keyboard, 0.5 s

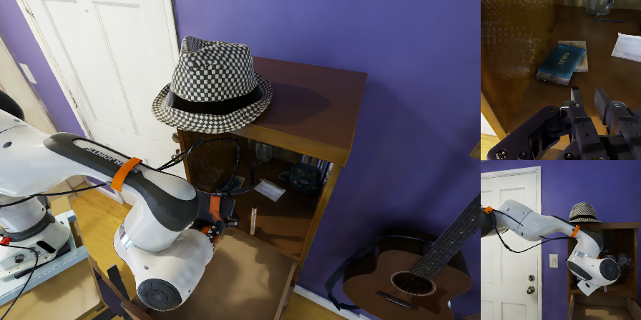R -44 532 432, 23 43 87, 96 3 -27, 20. Camera 202, 1 64 77, 100 -1 0

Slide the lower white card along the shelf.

> d5 w21 i1 q1 x2
